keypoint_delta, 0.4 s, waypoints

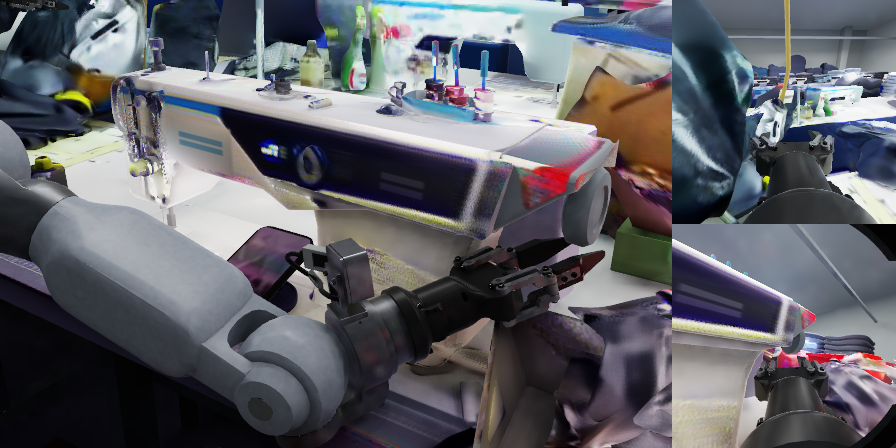R 226 299 628, 91 -23 35, 32 -13 -94, 46. L -553 193 1523, 65 28 71, 73 0 -68, 90. Camera 419, 0 40 92, 100 0 0

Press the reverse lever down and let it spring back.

R495493488501497497498498505
